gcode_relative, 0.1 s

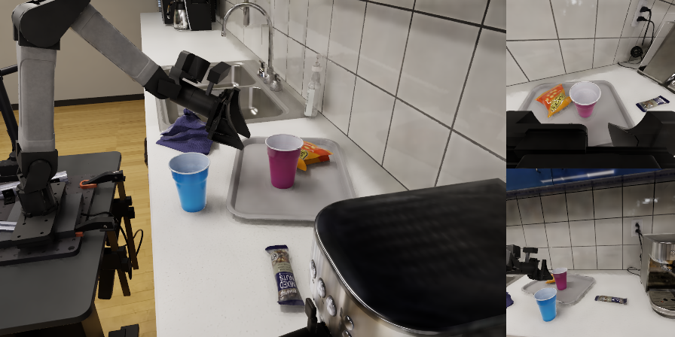R 454 65 124, 82 -44 -37, -45 -89 6, 73. Camera 269 -740 524, 22 84 -50, 97 -26 0

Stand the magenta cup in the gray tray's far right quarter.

G91 G1 X9.4 Y1.6 Z-14.6 A-1.0 B-1.3 C-1.7 S72.5
